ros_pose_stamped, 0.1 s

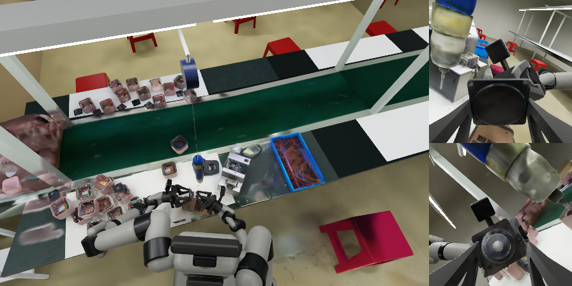R 306 78 135, 36 86 36, 66 4 -75, 47. L 299 123 137, 15 -99 6, -93 -12 35, 52. Camera -82 -20 1304, 51 3 -86, 8 -100 2
right_pose: {position: {x: 0.3061, y: 0.0779, z: 0.1353}, orientation: {x: -0.561, y: -0.069, z: -0.407, w: 0.717}}
right_gripper: {position: 0.0473}
left_pose: {position: {x: 0.2994, y: 0.1225, z: 0.1374}, orientation: {x: 0.591, y: -0.346, z: 0.458, w: 0.566}}
left_gripper: {position: 0.0525}

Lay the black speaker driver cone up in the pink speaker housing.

right_pose: {position: {x: 0.3023, y: 0.0667, z: 0.1340}, orientation: {x: -0.559, y: -0.071, z: -0.403, w: 0.721}}
right_gripper: {position: 0.0485}
left_gripper: {position: 0.0418}
